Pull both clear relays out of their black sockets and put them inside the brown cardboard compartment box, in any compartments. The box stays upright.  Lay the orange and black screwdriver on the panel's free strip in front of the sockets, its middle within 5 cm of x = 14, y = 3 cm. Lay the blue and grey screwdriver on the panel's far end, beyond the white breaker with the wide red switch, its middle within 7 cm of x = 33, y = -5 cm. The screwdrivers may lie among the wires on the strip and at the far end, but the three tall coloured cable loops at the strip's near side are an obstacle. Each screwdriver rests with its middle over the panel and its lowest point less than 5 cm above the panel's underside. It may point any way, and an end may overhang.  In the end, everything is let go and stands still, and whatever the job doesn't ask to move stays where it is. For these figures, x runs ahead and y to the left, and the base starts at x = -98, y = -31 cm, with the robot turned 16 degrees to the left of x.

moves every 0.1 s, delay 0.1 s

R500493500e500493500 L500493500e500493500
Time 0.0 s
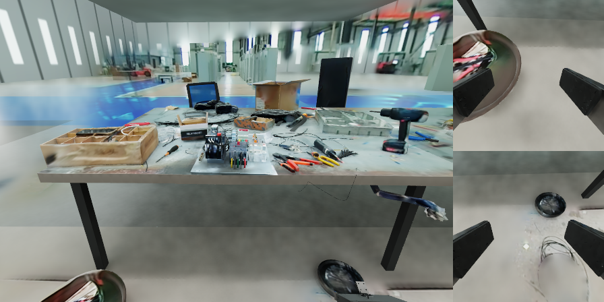C521 R602680373502569572600500497086e607636250 L404690359501567574600498500087e398639235 E500521

R498489498e498486499 L497484502e500486501
R498485498e498483499 L497480502e500482501
R498484498e499483499 L499481501e500482500
R498485499e499483499 L499481501e500482500
R498485499e499483500 L498481501e500482500
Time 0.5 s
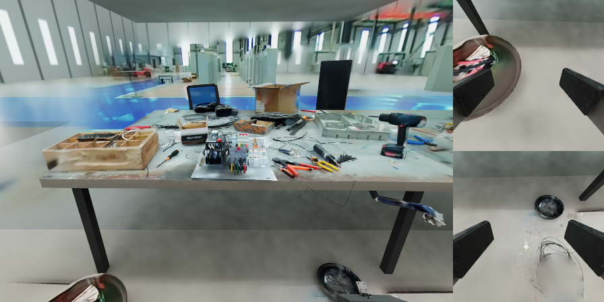C521 R603680373502569572600500497086e607637250 L404690359501568574600498500087e398640235 E500521

R499484499e499483499 L498482501e500482500
R499484498e499483499 L499482501e500482500
R498484498e499483499 L499481501e500482500
R498485499e499483500 L498481501e500482500
R499485499e499483500 L498481501e500482500
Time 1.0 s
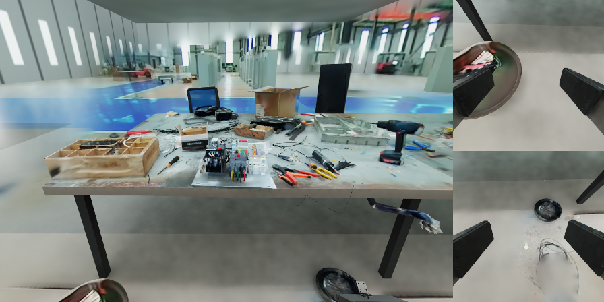C521 R602679373502569572600500497086e607637250 L404690359501567574600498500087e398640235 E500521

R499484499e499483499 L499481501e500482500
R499484499e499482499 L498481501e500482500
R499484498e499483499 L498481501e500482500
R498484498e499483499 L499481501e500483500
R498484499e499483500 L499482501e500482500
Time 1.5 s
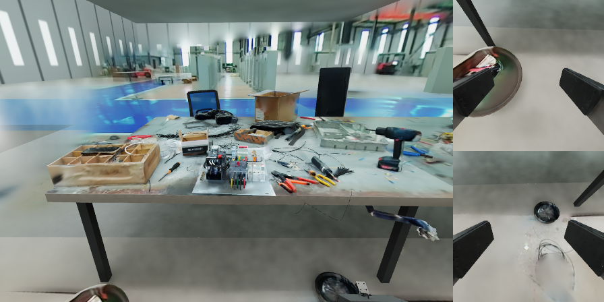C521 R603679373502569572600500497086e607637250 L404690359501567574600498500087e398640235 E500521

R499485499e499482500 L498481501e500482500
R499485499e499483499 L498481501e500482500
R498484498e499483499 L498481501e500482500
R498484498e499483499 L498481500e500482500
R499484499e499483500 L499482501e500482500
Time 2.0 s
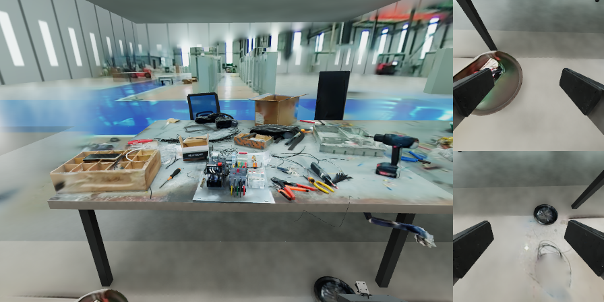C521 R603679373502569572600500497086e607637250 L404690359501567574600498500087e398640235 E500521

R499484499e499482500 L499482501e500482501
R498485499e499483499 L498481501e500482500
R498485499e499483499 L498481501e500482501
R499484498e499483499 L499481501e500482501
R499484498e499483499 L499481501e500482500
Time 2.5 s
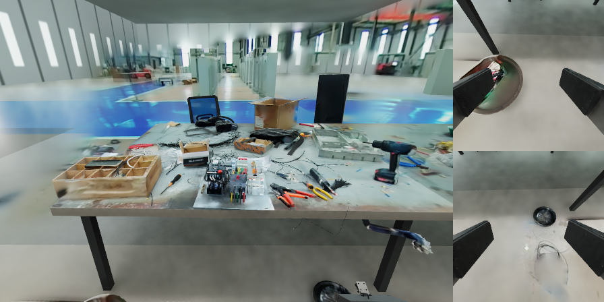C521 R603680373502569572600500497086e607637250 L404690360501567574600498500087e398640235 E500521

R498484499e499483500 L498481501e500482501
R498484499e499483500 L498482501e500482500
R499485498e499483499 L498481501e500482501
R499485498e499483499 L498481501e500482500
R498484499e499483500 L499481501e500482500
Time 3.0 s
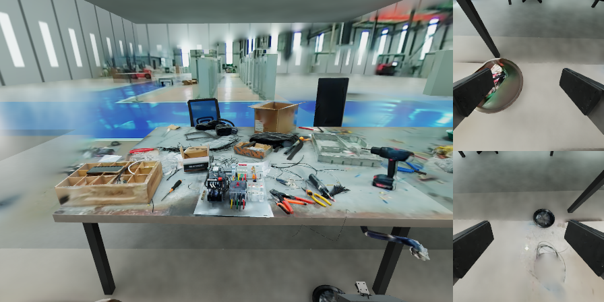C521 R603680373502569572600500497086e607637250 L404690360501567574600498500087e398640235 E500521

R498484499e499482500 L499481501e500482500
R499485499e499483499 L498482501e500482500
R499484499e499483499 L498481501e500482500
R498484498e499483499 L498481501e500482500
R499484498e499483499 L499481501e500482500
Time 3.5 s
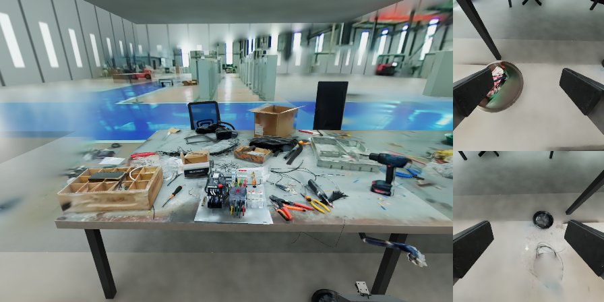C521 R603680373502569572600500497086e607637250 L404690360501567574600498500087e398640235 E500521

R499485499e499483500 L499481501e500482500
R498485499e499483500 L498481501e500482500
R498484499e499483499 L498482501e500482500
R499484499e499483499 L498482501e500482500
R499484498e499483499 L499481501e500482500
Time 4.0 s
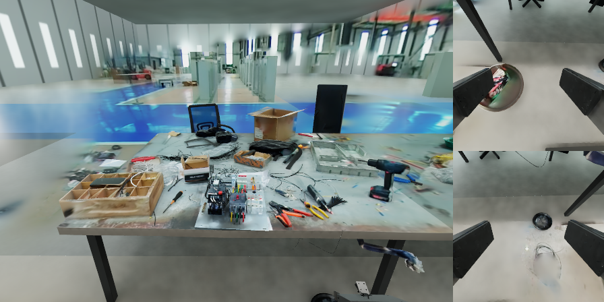C521 R603680373502569572600500497086e607637250 L404690360501567574600498500087e398640235 E500521

R498484498e499483499 L499481501e500482500
R498485499e500483500 L498481501e500482500
R499484499e499483500 L498481501e500482500
R499484498e499483499 L499481501e500482500
R498485499e499483499 L499481500e500482500
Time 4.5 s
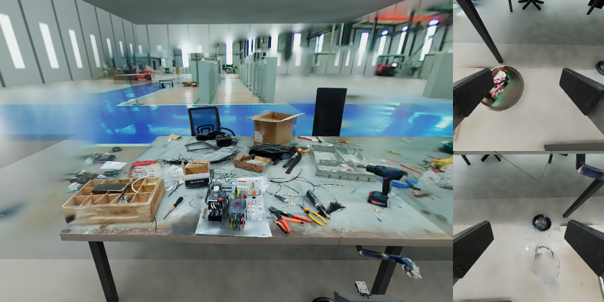C521 R602679373502569572600500497086e607637250 L404690360501567574600498500087e398640235 E500521

R499485499e499483500 L498481501e500482500
R499484499e499483499 L498481501e500482501
R498484499e499483499 L499482501e500482500
R498484498e499483499 L498481501e500482501
R499484498e499483499 L498481501e500482501
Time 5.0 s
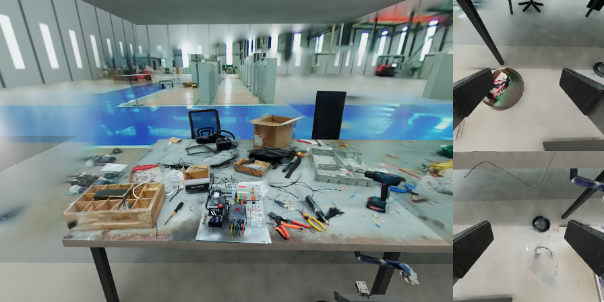C521 R602679373502569572600500497086e607637250 L404690360501567574600498500087e398640235 E500521

R499485499e499483499 L499482501e500482501
R499491499e499489500 L499488501e500489501
R499498498e499496499 L498494501e500496501
R498501498e499499499 L498498501e500499501
R498501499e499499500 L498499501e500499501
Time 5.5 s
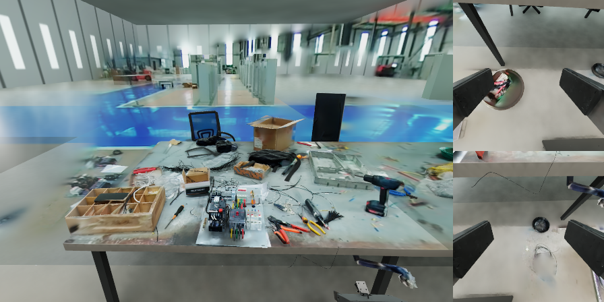C521 R602679373502569572600500497086e607637250 L404690360501567574600499500087e398640235 E500524

R499501499e499499500 L498498501e500499501
R499502498e499499499 L498498501e500499500
R499501499
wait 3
E500656
E500656
E500609
E500538
E500506
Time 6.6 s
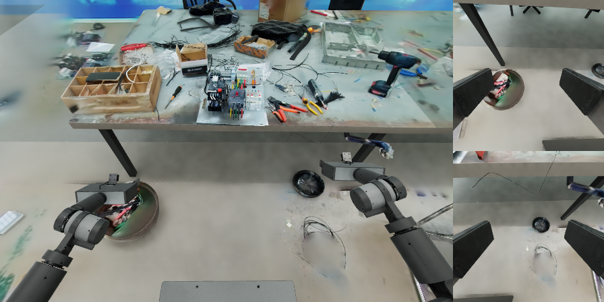C552 R603669369502569572600500497086e606626246 L404679356501567574600498500087e397629231 E500551

hold
hold
R496495496498506503500 L507494498499505502500
R492491492496512507500 L513489497497511504500
R486487486494519511500e481499509 L520482495495518506500
R482483481492525514500e475497514 L525476493494523508500
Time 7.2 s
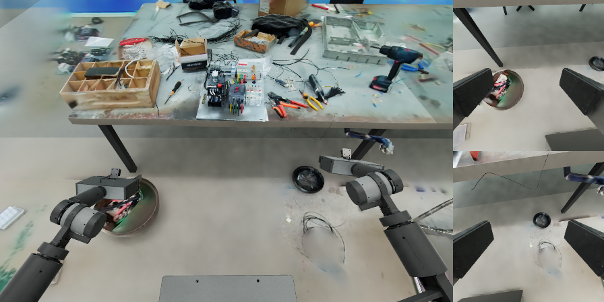C552 R600667365506573568598508483086e601626247 L408676355507570571599503487087e392628234 E500552

R479481479491528514500 L527474492493525509500
R478481478491530515500 L528473492493525510500
R475481477492530516500e473489521 L528473493494526510500
R475481477492530516500e480488521 L528473493493526509500
R475482476493529515500 L528472493493525509500
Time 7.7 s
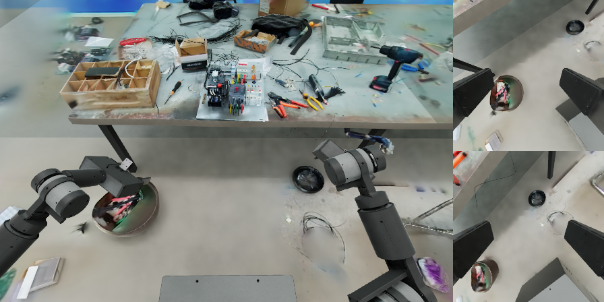C552 R589658353516586548566527430086e585623256 L423663350525581553580514441087e375620252 E500552

R474483476493530516500 L528471493494526509500
R472484475494531516500e480487514 L528471493493526510500
R471484474494531515500e495490513 L528471493493526510500
R472486474494530514500 L529470493494526509500
R472486474495531514500 L529470493494525509500
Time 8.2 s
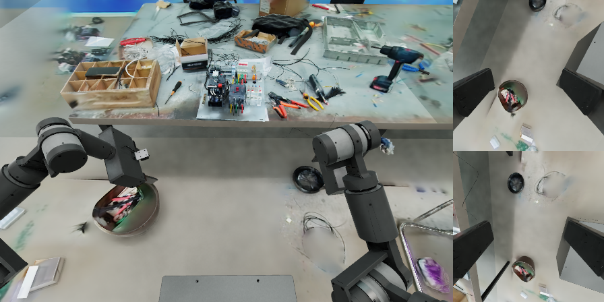C553 R574650339511595528504528404086e575617264 L439648345529592527538515409086e376604278 E500552

R470487473496531514500 L529471493493525509500
R469488472496531513500 L529471493493526509500
R469489471496531512500 L527472494494525509500
R469490471496531512500 L526473494494523508500
R471492474497529511500 L520480495495517506500
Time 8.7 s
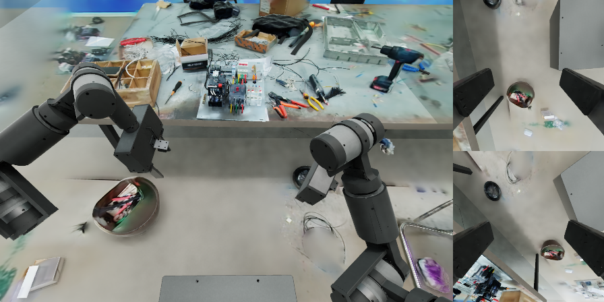C553 R558643324500598518440514422086e574615266 L453634341519598503488505401086e391586297 E500552

R473493476497526510500 L514486496497511504500
R479495482498518507500e503501499 L507492498499505502500
R486497487499511504500 L502497500
R495498494499506502500
Re503499502 Le504504499
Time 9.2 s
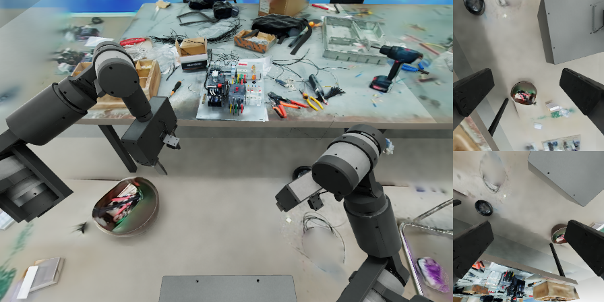C553 R546640314492598516414501449086e574615264 L459629340514599497474500404086e401578302 E500552

Le504504499
hold
hold
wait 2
B505498502
B510497502
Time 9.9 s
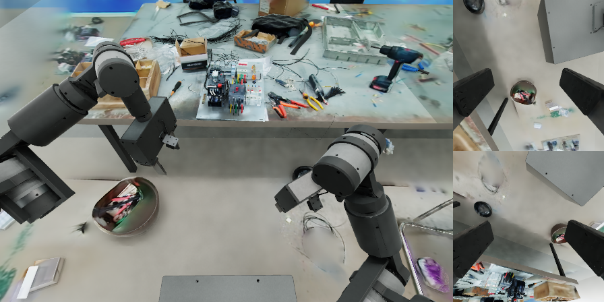C553 R546640313491598515414500450086e574615265 L458629340514599496474500403086e401578302 E500552

B514495502
B517494502
B518494502
B518494502
B519494503
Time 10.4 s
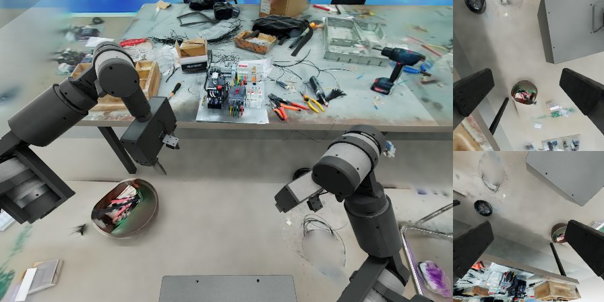C553 R546640314491598515414500450086e574615264 L458629340514599496474500403086e401579302 E500552

B519493503
B519493503
B518493502
B518493502
B518493502
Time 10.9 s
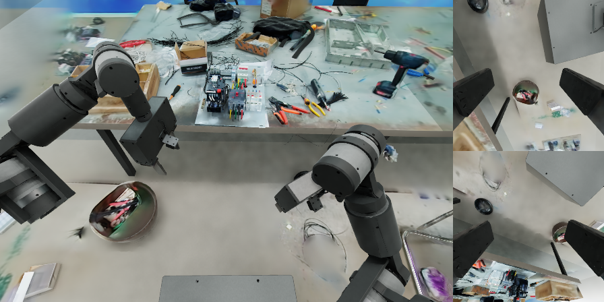C553 R546640314491598515414500450086e574615264 L458629340514599496474500403086e401579302 E500552

B518494502
B518494503
B518494503
B518493503
B518493502
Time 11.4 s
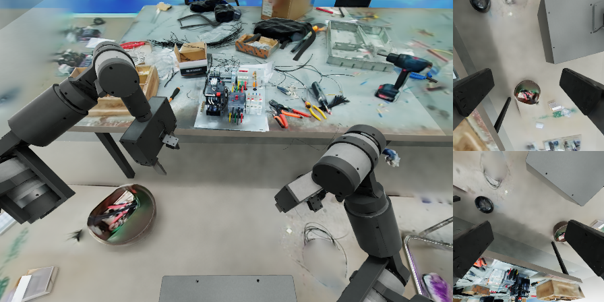C553 R546640314491598515414500450086e574615264 L458629340514599496474500403086e401579302 E500552

B518493502
B519493502
B519493502
B519493503
B518494503
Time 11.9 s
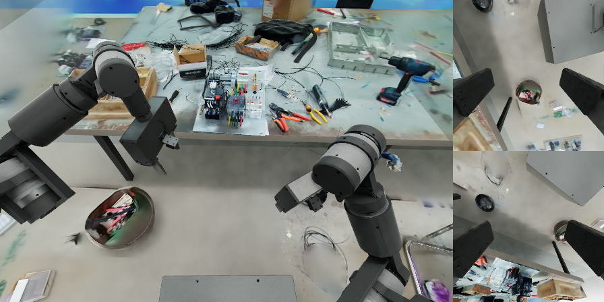C553 R546640314491598515414500450086e574615264 L458629340514599496474500403086e401579302 E500552

B518494503
B518494502
B518493502
B518493502
B518493502
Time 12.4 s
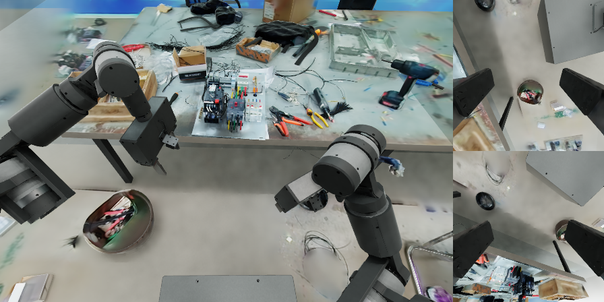C553 R546640314491598515414500450086e574615264 L458629340514599496474500403086e401579302 E500552

B518493503
B518493503
B518494502
B518494502
B518494502
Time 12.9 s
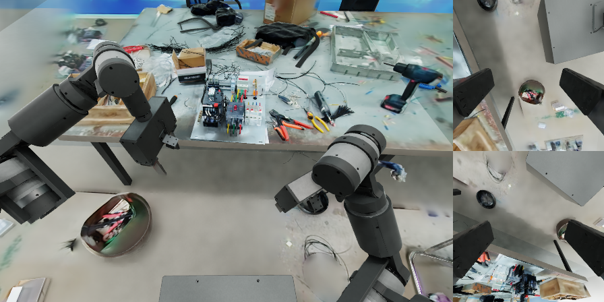C553 R546640314491598515414500450086e574615264 L458629340514599496474500403086e401579302 E500552

B518493503
B519493503
B519493502
B519493502
B518493503
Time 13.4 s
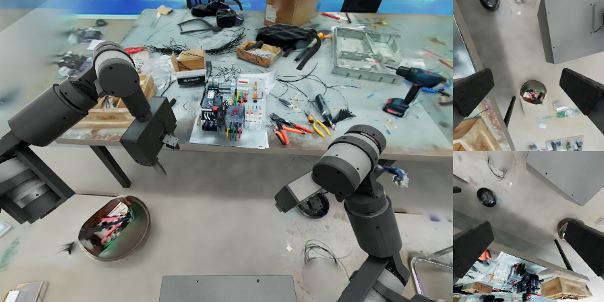C553 R546640314491598515414500450086e574615264 L458629340514599496474500403086e401579302 E500552

B518493503
B518494503
B518494502
B518494502
B518493502
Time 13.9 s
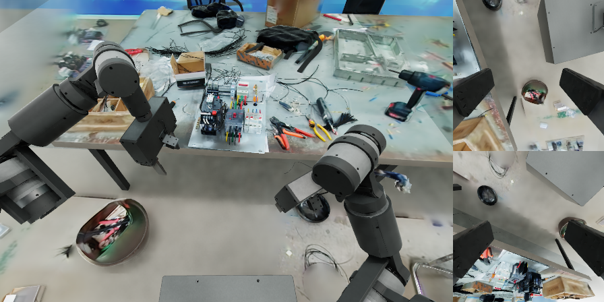C553 R546640314491598515414500450086e574615264 L458629340514599496474500403086e401579302 E500552

B518493502
B518493502
B518493503
B518493503
B518494503
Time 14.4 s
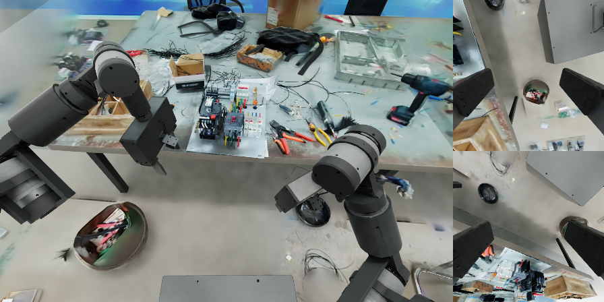C553 R546640314491598515414500450086e574615264 L458629340514599496474500403086e401579302 E500552

B519494502
B519494502
B519493502
B518493503
B518493503
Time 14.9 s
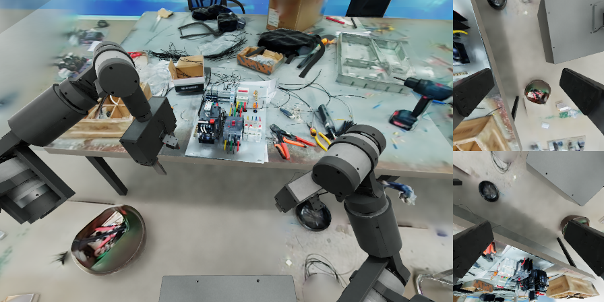C553 R546640314491598515414500450086e574615264 L458629340514599496474500403086e401579302 E500552

B518493503
B518493502
B518493502
B518493502
B518494502
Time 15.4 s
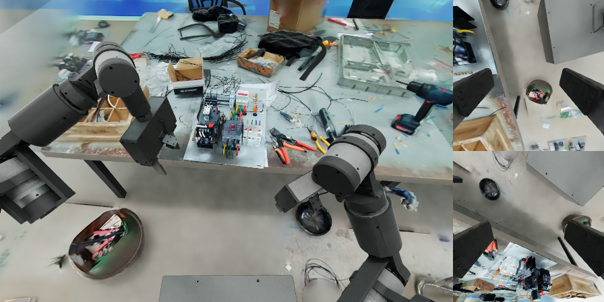C553 R546640314491598515414500450086e574615264 L458629340514599496474500403086e401579302 E500552

B518494503
B518494503
B518493502
B518493502
B518493502
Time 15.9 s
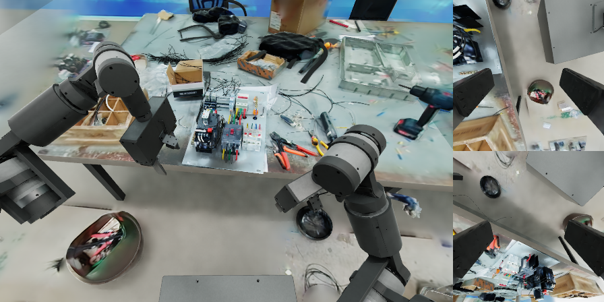C553 R546640314491598515414500450086e574615264 L458629340514599496474500403086e401579302 E500552

B518493503
B518493503
B519493503
B519493502
B519494502
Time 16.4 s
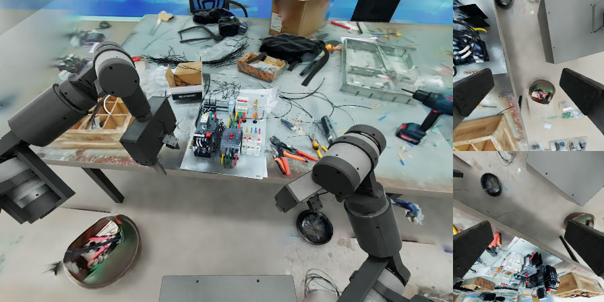C553 R546640314491598515414500450086e574615264 L458629340514599496474500403086e401579302 E500552

B518494502
B518494502
B518493503
B518493503
B518493503
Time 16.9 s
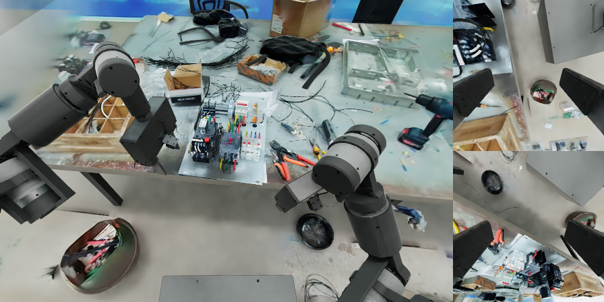C553 R546640314491598515414500450086e574615264 L458629340514599496474500403086e401579302 E500552

B518493502
B518493502
B518493502
B518494503
B518494503
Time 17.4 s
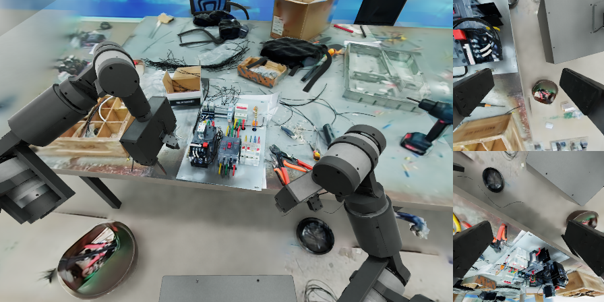C553 R546640314491598515414500450086e574615264 L458629340514599496474500403086e401579302 E500552

B518494502
B518493502
B518493503
B518493503
B518493503
